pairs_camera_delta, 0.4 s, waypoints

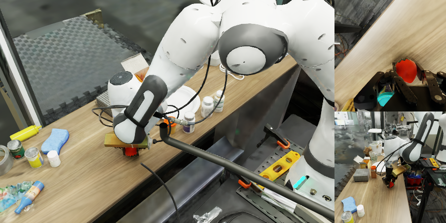R -128 145 1124, 0 71 70, -100 -3 3, 39. Camera 912, 0 -71 -70

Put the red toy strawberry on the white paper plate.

position x=+2 y=-33 z=-31 rotation rx=+0.0 ry=-0.6 rz=-0.6 grip=-39
